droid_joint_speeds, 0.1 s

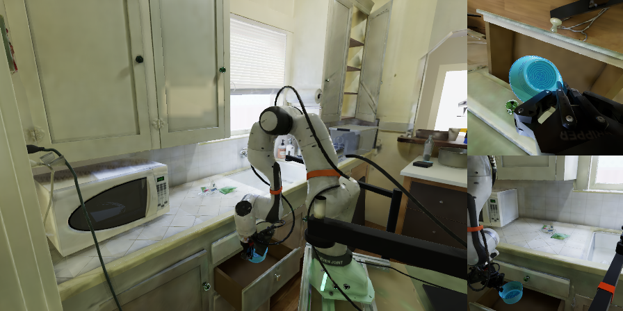R joints -25 26 7 -149 -101 156 90, 329 -122 -162, 1 -38 -92, 16 91 -37, 4. Camera 48 813 581, 36 -90 -24, -93 -37 0

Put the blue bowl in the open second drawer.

[-0.24, 0.74, 0.00, 0.60, -0.65, 0.16, 0.34, 1.00]
